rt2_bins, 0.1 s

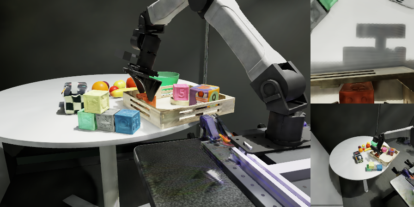R 440 186 54, -5 34 -94, 98 20 2, 74. Camera -369 356 278, 93 -23 -29, -24 -97 0

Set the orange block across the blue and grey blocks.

0 128 128 128 128 128 128 0
